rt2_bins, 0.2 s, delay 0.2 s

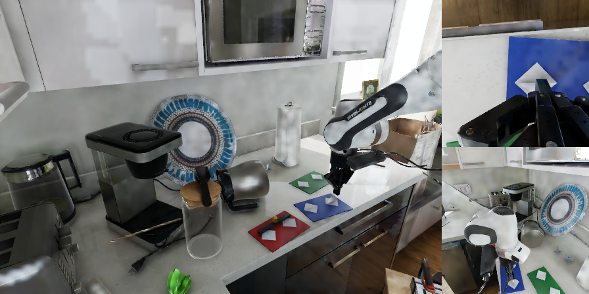R 335 -355 60, -1 0 -100, 56 83 -1, 0. Camera 281 533 576, 49 -78 -38, -85 -52 -3

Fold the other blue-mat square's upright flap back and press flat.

0 133 125 124 128 128 128 254
